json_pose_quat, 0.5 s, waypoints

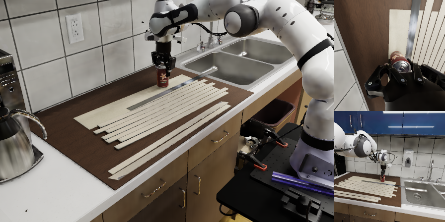R 771 -140 264, 1 1 -100, -100 5 -1, 58. Camera -171 959 881, 56 -67 -50, -77 -64 0
{"arm": {"position": [0.771, -0.140, 0.264], "rotation": [0.006, -0.689, 0.725, -0.001], "gripper": 0.058}}

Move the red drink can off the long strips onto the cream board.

{"arm": {"position": [0.773, -0.141, 0.266], "rotation": [-0.002, -0.688, 0.726, -0.001], "gripper": 0.018}}
